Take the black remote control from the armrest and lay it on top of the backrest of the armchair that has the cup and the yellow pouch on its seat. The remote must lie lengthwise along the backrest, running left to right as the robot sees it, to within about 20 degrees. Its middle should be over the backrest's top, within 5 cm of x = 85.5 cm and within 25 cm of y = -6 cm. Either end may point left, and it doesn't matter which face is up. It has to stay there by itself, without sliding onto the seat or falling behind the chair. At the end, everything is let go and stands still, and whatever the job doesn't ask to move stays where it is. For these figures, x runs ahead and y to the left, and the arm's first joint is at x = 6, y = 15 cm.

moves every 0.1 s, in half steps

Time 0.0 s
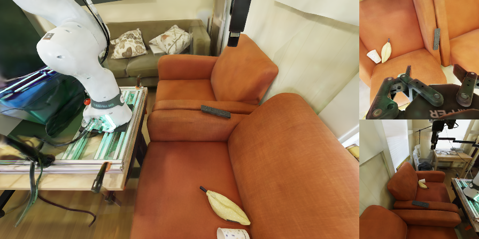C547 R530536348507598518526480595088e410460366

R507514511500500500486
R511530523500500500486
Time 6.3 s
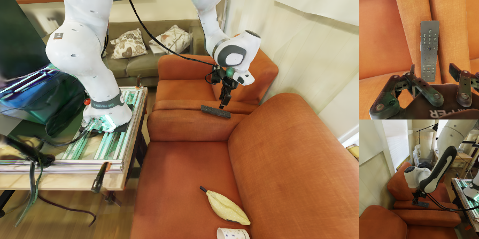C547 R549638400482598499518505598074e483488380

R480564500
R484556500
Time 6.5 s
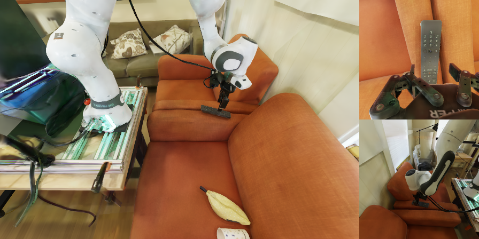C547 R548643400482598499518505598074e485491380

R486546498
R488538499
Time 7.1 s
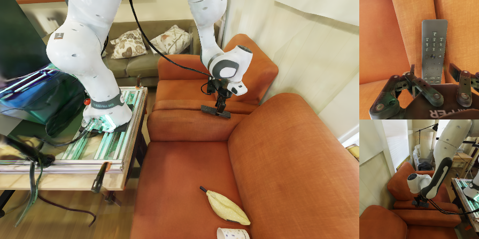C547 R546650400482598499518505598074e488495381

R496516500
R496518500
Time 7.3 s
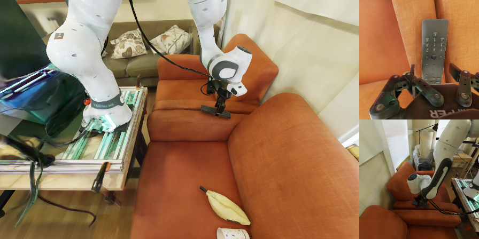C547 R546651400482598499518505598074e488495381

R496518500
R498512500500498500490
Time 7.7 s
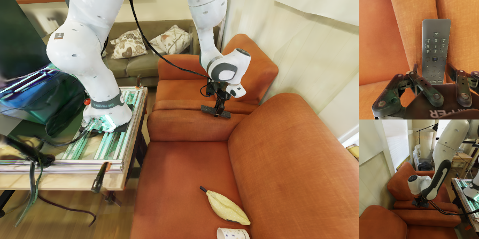C547 R545653400482598499518505598064e489497381

hold
hold
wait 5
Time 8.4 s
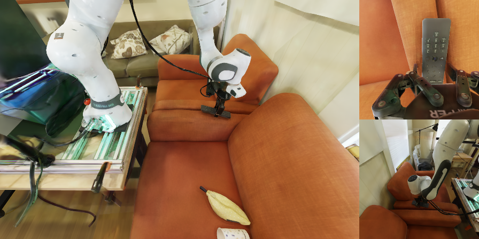C547 R546653400482598499518505598064e489497381

R500500500500500500460
R500500500500500500460
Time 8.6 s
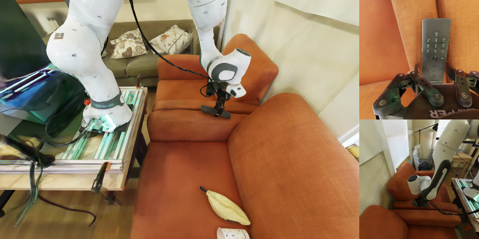C547 R546653400482598499518505598055e489497381

R500500500500500500460
R500500500500500500460
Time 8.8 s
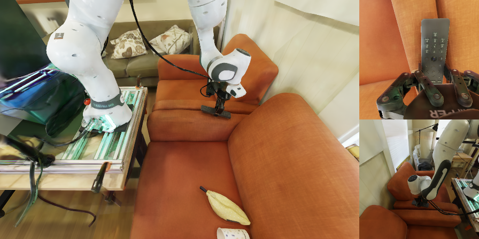C547 R546653400482598498518505598046e489497381

R498500500500500500460
R498500500500500500460
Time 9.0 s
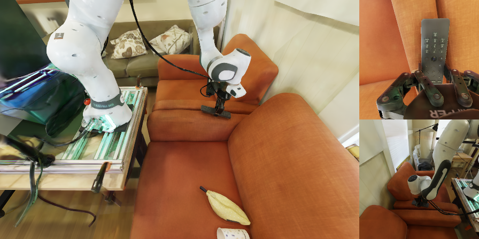C547 R546653400482598498518505598046e489497381

R500500500500500500460
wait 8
R500484498
R502470498
R513428491500506500490
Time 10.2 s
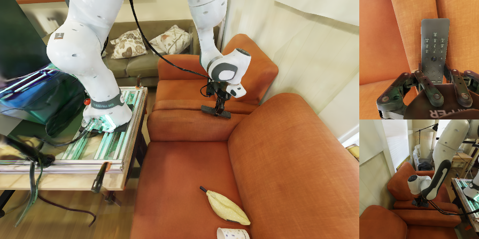C547 R546653400482598498518505598046e488496381

R522390484498514498490
R533362474498528496490
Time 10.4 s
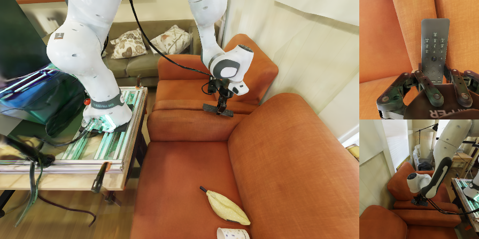C547 R549647399484599498522505598046e486493381

R538350466500540496490
R539356458501548494490
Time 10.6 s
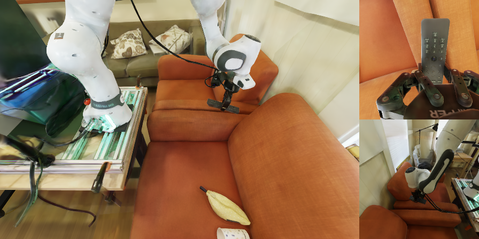C547 R554637396486599499531505595046e483488380

R540368452501552494490
R544384447500554496490
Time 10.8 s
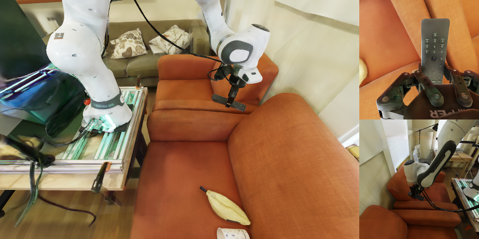C547 R559628393490599501544504590046e479484378

R549394443502554496490
R559402440502554496490
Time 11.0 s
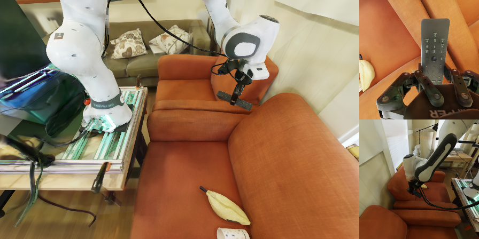C547 R563621388492600502556503583046e477482377

R567408439503554494490
R567418443503550494490
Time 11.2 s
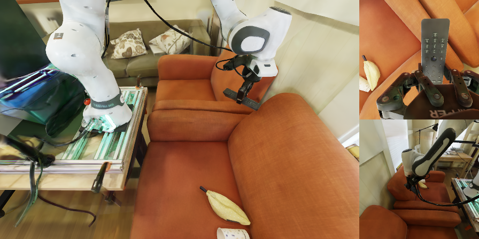C547 R569615383495600502567502575046e476481375

R562428449504546496490
R551440460504538498490
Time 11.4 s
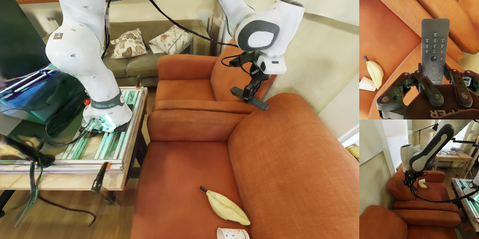C547 R574611378498600503575500566046e476481374

R551446460504536498490
R555450458504538498490
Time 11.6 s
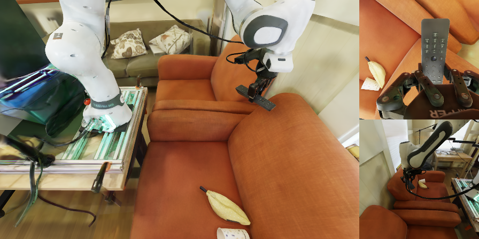C547 R578607375500600503581498559046e476481374

R553456460504534498490
R560462455504536498490
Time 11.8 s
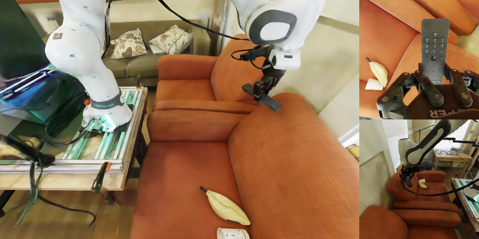C547 R582603371502600503586497552046e476481373

R566466453504538496490
R563472457504534498490
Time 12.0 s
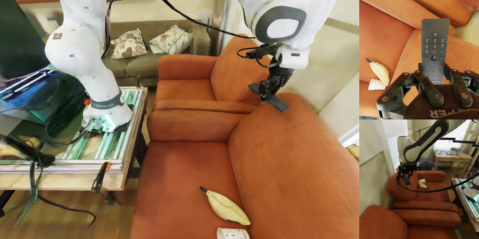C547 R587601367505600502590495543046e477482372

R568474453502536498490
R572476452502536498490
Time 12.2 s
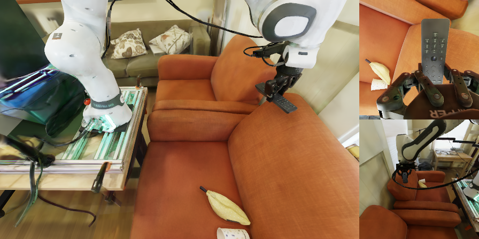C547 R591598364506600502593493535046e479483372

R568480455504534498490
R572484452504536496490
